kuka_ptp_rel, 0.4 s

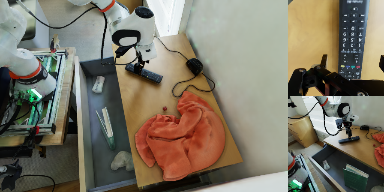R joints -10 18 14 -132 -8 151 41, 523 46 57, 0 0 -100, 51 86 0, 88. Camera 479 -539 843, 4 47 -88, 100 -6 1

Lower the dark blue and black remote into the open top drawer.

PTP_REL {A1 0.87, A2 5.83, A3 -1.24, A4 1.40, A5 -3.64, A6 3.97, A7 2.27}
